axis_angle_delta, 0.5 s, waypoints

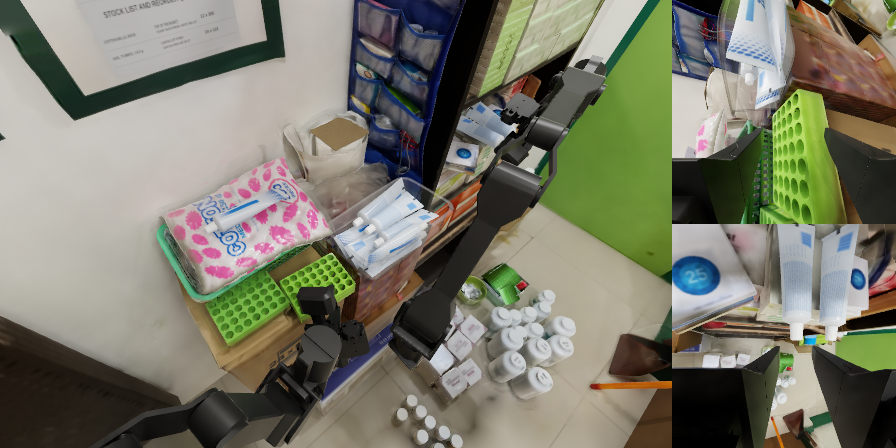R 165 -748 156, 42 -36 -83, 2 -92 40, 29. L 154 -158 55, 58 -75 -32, -40 8 -91, 56. Camera -65 10 663, 48 -38 -79, -63 -78 0

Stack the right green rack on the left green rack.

right position: 0.0 0.0 0.0; gripper: 3.0
left position: 0.1 0.0 -2.0; rotation: -0.99 0.06 -0.08 2.8; gripper: 5.6
